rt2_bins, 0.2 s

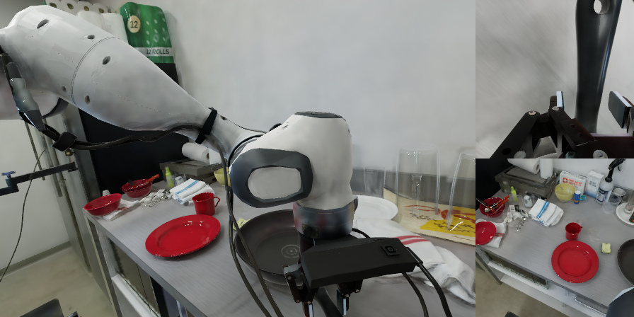R 516 -450 57, 0 2 -100, -75 66 1, 50. Camera 199 -615 426, 67 71 -22, 70 -70 -14

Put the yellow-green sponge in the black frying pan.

0 129 132 150 128 128 130 81
